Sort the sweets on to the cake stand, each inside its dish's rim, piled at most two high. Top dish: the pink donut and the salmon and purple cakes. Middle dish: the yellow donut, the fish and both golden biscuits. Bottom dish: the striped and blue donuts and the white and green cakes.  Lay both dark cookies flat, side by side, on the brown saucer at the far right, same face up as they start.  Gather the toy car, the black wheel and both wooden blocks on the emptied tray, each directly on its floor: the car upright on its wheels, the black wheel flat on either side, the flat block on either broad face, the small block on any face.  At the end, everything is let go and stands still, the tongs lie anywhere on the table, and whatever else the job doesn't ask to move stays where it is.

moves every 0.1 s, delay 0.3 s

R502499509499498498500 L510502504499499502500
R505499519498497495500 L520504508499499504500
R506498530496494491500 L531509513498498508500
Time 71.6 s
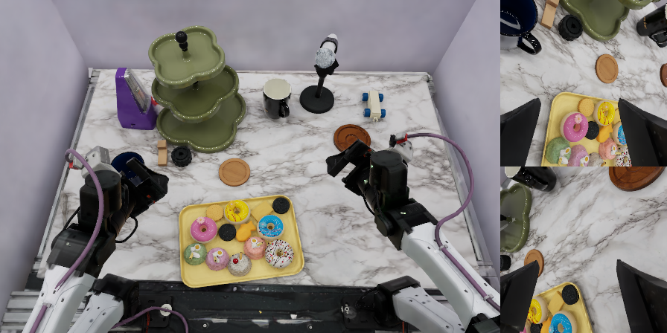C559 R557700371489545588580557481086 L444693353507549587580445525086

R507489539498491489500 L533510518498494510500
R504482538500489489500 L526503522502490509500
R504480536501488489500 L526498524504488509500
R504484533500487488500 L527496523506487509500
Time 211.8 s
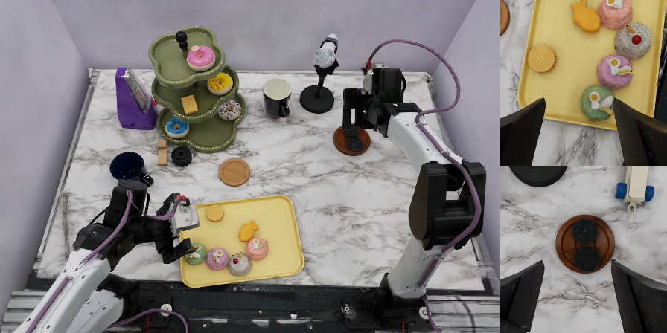C559 R574709412496570571600500505075 L467717333577558527528508404075

L506514484492506498500
L505513485492505498500
L505513485492505498500
L505513485492505498500
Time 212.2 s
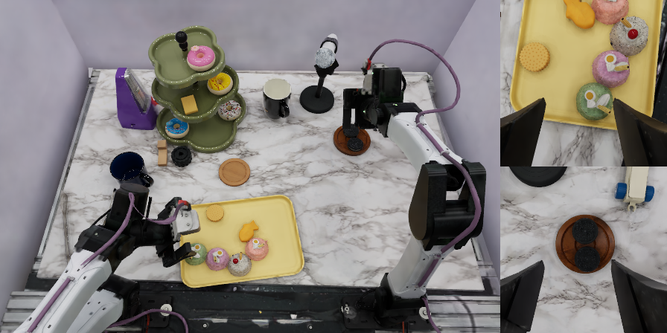C559 R574709412496570571600500505075 L467719331577559525526508404075

L504512487492504498500
L503508490494503499500
L502503494497502499500
L501500497
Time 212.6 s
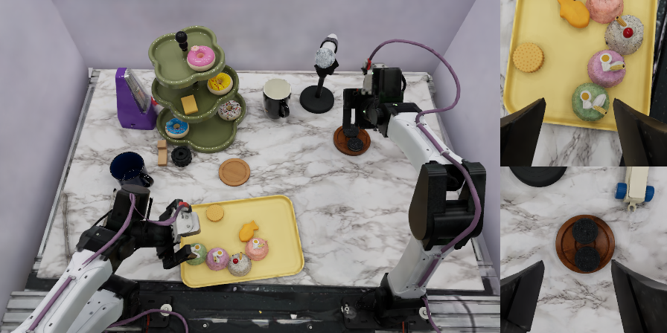C559 R574709412496570571600500505075 L468721330578559522524505403075

hold
hold
hold
hold
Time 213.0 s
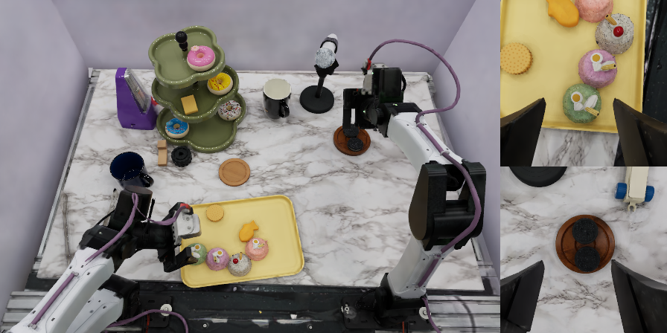C559 R574709412496570571600500505075 L469722328579559518521501402075

L500508499
L501516498500500501500
L501520499
L501517503
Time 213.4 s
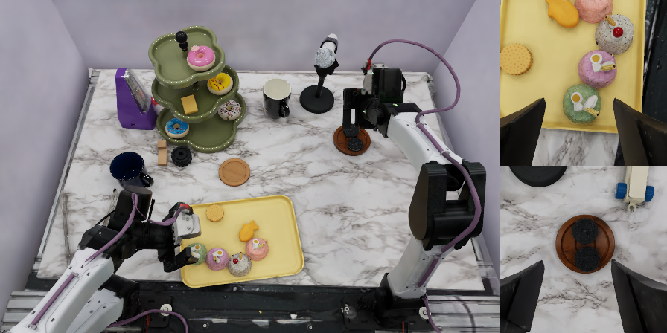C559 R574709412496570571600500505075 L469723328579558518521501402075

L500513508503498500500
L501512509503498500500
L500511509
L500506509
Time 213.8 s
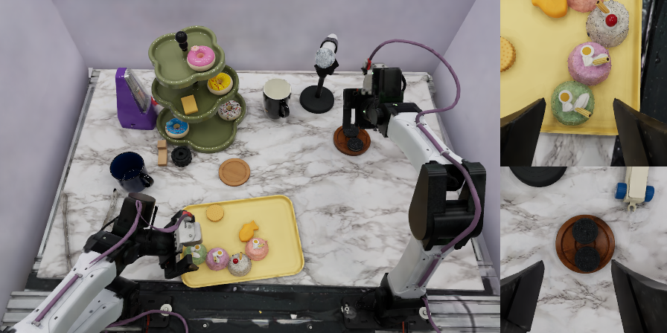C559 R574709412496570571600500505075 L469729325579559515519499402075

L500505509502498500500
L500505509503498500500
L500506507
L500507507
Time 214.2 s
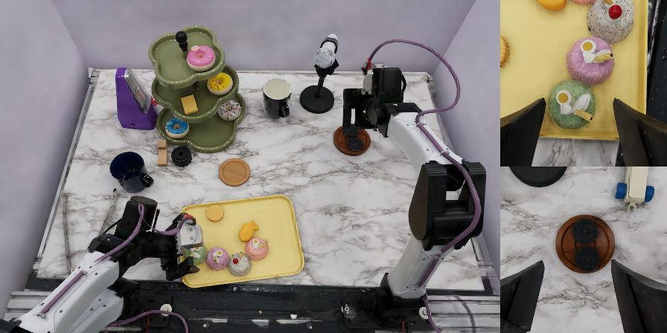C559 R574709412496570571600500505075 L469732325579559515519499402075

L500505508
L500503508
L500501507
L500499507
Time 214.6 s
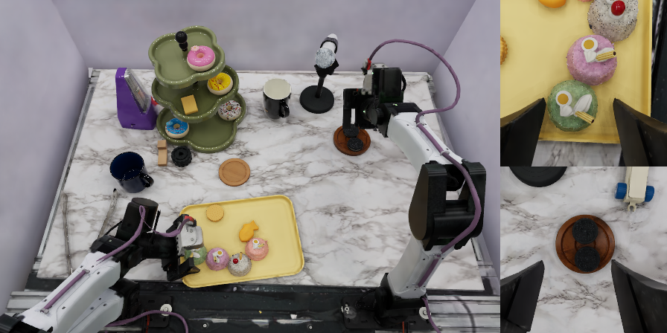C559 R574709412496570571600500505075 L469735326579559515519500402075

L499499506
L499500505
L499500504
L498501503
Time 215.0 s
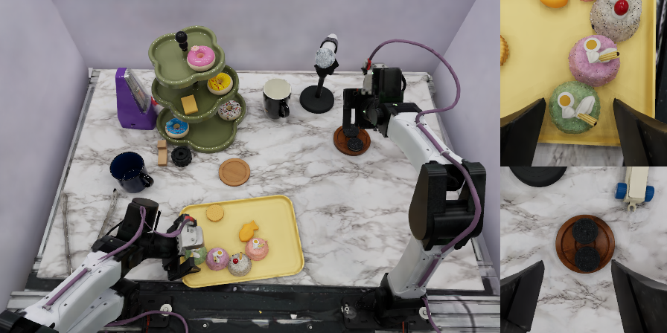C559 R574709412496570571600500505075 L469735326579559516519501402075

L498501501
hold
hold
L500500500499499500460
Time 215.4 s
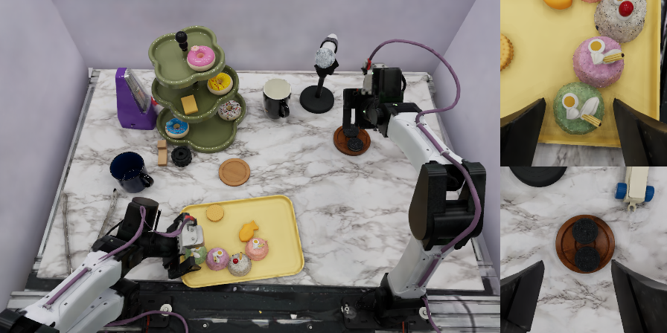C559 R574709412496570571600500505075 L469735327579559517520502402075

L500500500499500500460
L500500500499500500460
L500499500500500500460
L500499500500500500460
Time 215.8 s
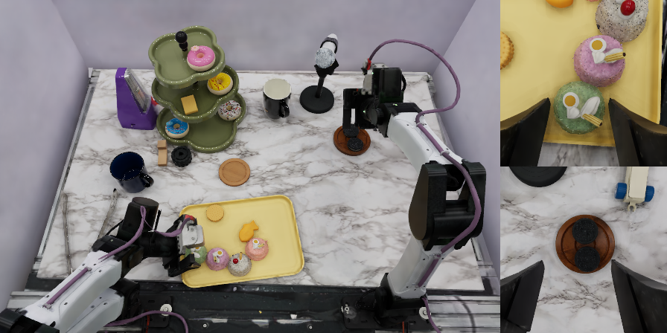C559 R574709412496570571600500505075 L469735327579559517520502402059

L500499500500500500460
hold
hold
hold
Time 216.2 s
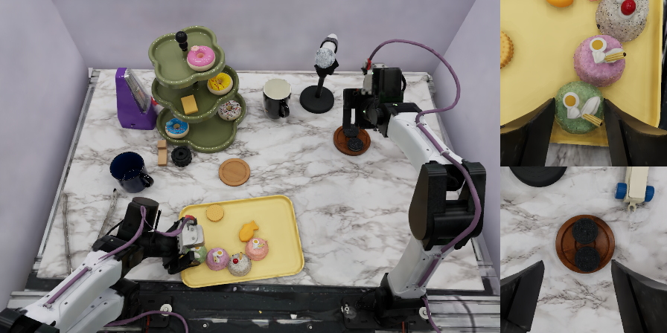C559 R574709412496570571600500505075 L469735327579559517521501402053

hold
L500494500
L500488500
L500483500
L500479501
L500473501
L500468499
L500460502499494499490
L500455505499488497490
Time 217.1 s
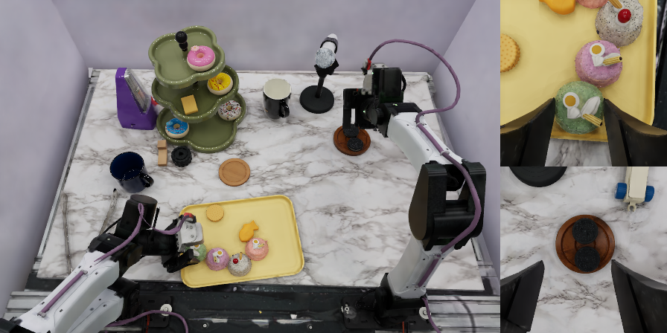C559 R574709412496570571600500505075 L469731328579559518521502402053

L500459514499481495490
L501465521498477494490
L502475530498474494490
L503480538501472494490
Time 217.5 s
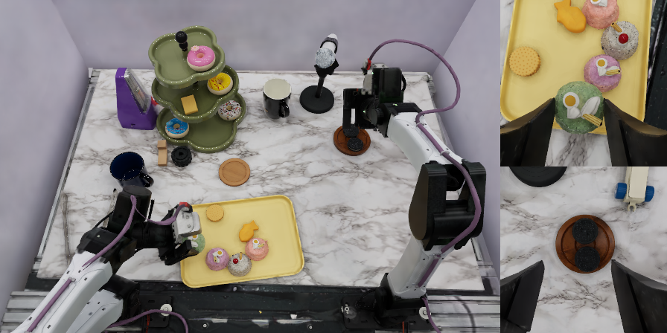C559 R574709412496570571600500505075 L469718330579556524527504404053

L504480546505471493490
L505480550508470492490
L504483551509469492490
L504486550510469492490
